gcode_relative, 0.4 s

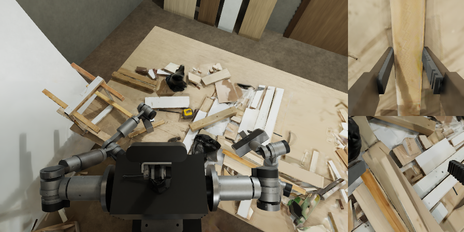R 318 -410 271, 58 -2 -81, 45 -82 35, 92. L 500 125 16, 8 -1 -100, -90 -42 -7, 29. Camera -144 -38 1314, 49 -1 -87, -1 -100 1

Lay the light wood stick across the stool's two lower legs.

T1 G91 G1 X9.4 Y10.5 Z-3.7 A1.0 B0.1 C-0.9 S92.0
T2 G91 G1 X-1.9 Y1.2 Z11.6 A0.0 B0.0 C0.0 S0.0
